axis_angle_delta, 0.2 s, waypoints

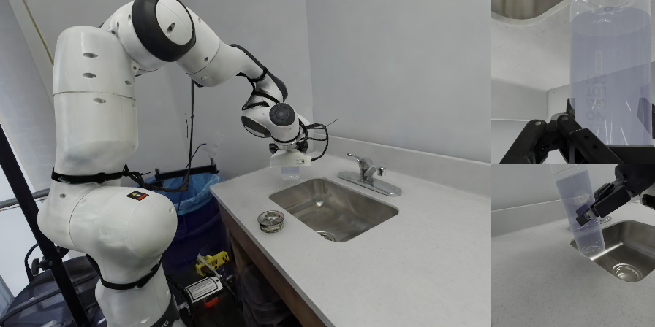R 623 328 124, 49 64 -59, -77 64 5, 65. Camera 69 -427 430, 40 86 -32, 87 -47 -17

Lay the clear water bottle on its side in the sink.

position: -4.3 -1.3 2.6; rotation: -0.43 0.56 -0.71 11.9; gripper: 2.5
